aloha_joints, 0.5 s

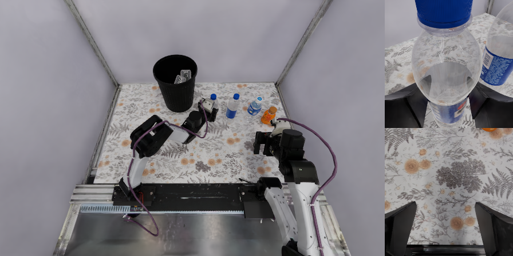R joints -2 28 39 -49 -2 -1, 188 -304 185, 79 1 -61, 1 -100 0, 87. L joints -46 126 65 62 -11 1, 435 -90 135, 82 -57 3, -57 -82 -1, 51. Camera -123 11 855, 51 1 -86, 0 -100 -1
[-0.799, 2.194, 1.135, 1.081, -0.191, 0.017, 0.59, -0.029, 0.492, 0.678, -0.851, -0.042, -0.015, 0.99]

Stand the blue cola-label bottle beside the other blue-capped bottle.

[-0.802, 2.195, 1.138, 1.078, -0.184, 0.016, 0.33, -0.029, 0.492, 0.678, -0.851, -0.042, -0.015, 1.00]
